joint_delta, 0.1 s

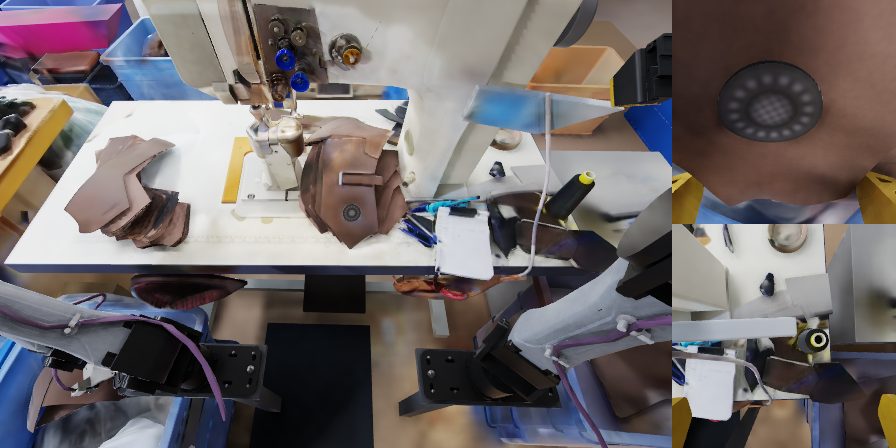R joints -40 89 110 -87 -19 -36, 274 -394 314, 50 0 -87, -1 -100 0, 93. L joints 80 144 37 17 0 -39, 41 439 -220, 1 -2 -100, 88 48 0, 76. Camera -84 -1 553, 56 2 -83, 3 -100 -1

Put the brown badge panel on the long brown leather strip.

L500510494487482504484
